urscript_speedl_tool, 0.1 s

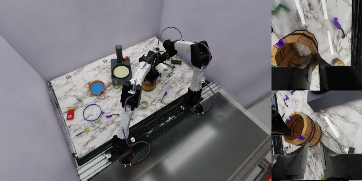R 151 822 736, -85 40 -34, -17 40 90, 34. L 127 827 603, 49 87 12, 36 -8 -93, 11. Camera 940, 0 85 53, 100 0 0

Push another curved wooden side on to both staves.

speedl(in_tool([0.000, 0.000, 0.000, 0.00, 0.00, 0.00]), a=5) # right
rq_move(152) # right
speedl(in_tool([0.000, 0.000, 0.000, 0.00, 0.00, 0.00]), a=5) # left
rq_move(254) # left
